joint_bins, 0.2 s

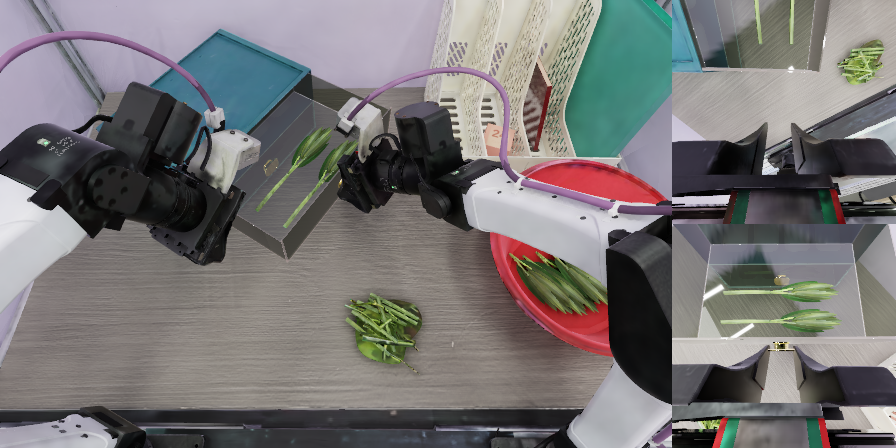R joints 30 106 70 3 -22 -14, 408 -5 127, 48 72 -51, 83 -55 0, 39. L joints -25 78 77 -65 3 7, 254 185 205, 34 -22 -91, -54 -84 0, 34. Camera -7 4 707, 50 2 -86, 1 -100 -2

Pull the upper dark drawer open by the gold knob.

128 127 128 128 128 128 84 128 128 128 128 128 128 100
